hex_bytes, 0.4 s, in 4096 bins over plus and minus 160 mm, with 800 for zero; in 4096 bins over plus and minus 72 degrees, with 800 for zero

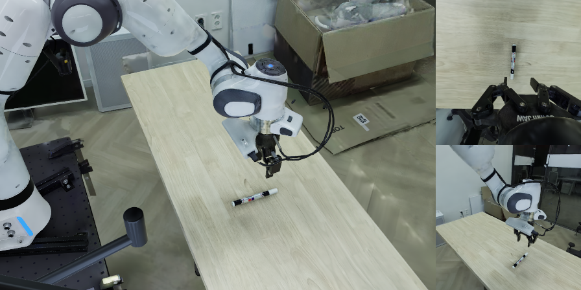R 127 923 876, 2 100 3, -40 -2 91, 66. Camera 1045, 0 69 72, 100 0 0

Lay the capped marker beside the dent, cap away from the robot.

8037FD8057FC7FB802412
